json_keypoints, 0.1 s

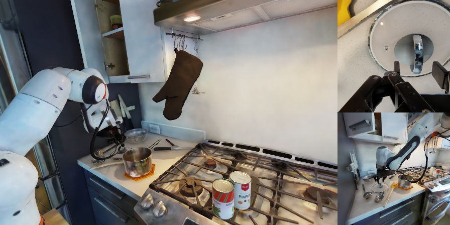R 606 408 80, 32 3 -95, -17 99 -3, 51. Camera -4 -560 562, 75 61 -25, 61 -78 -8
{"arm": {"points": [568.5, 404.3, 193.5, 612.4, 372.8, 80.6, 600.4, 442.8, 78.8]}}

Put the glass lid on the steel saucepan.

{"arm": {"points": [577.0, 407.4, 177.1, 621.5, 379.7, 63.6, 608.6, 448.9, 63.4]}}
